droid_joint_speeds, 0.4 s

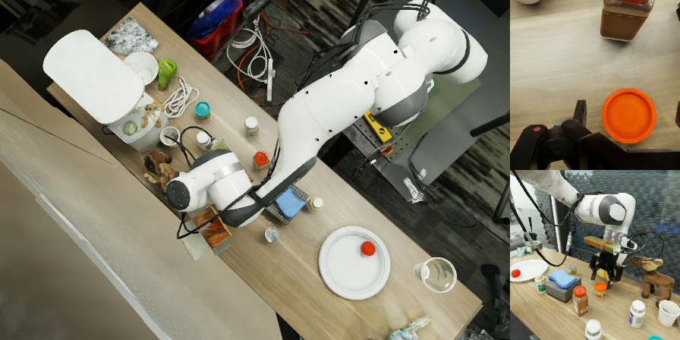R joints 5 45 -15 -79 7 99 -10, 615 -81 70, -40 1 -92, 2 100 0, 75. Camera 677 96 1165, -12 -15 -98, -78 62 0

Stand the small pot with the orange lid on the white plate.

[0.00, 0.03, 0.00, 0.00, 0.00, 0.04, 0.02, 0.09]
